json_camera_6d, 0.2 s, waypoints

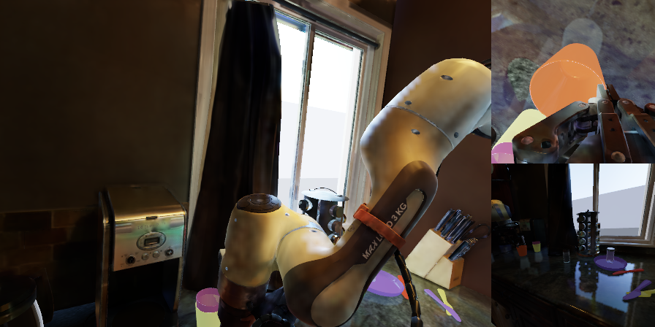R -36 386 475, -17 94 29, -51 16 -84, 3. Camera 523, 8 -99 -9
{"arm": {"position": [-0.036, 0.386, 0.475], "rotation": [0.843, 0.293, -0.452, -0.509, 0.163, -0.845], "gripper": 0.003}}

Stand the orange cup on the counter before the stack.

{"arm": {"position": [-0.041, 0.395, 0.474], "rotation": [0.843, 0.293, -0.450, -0.508, 0.160, -0.846], "gripper": 0.000}}
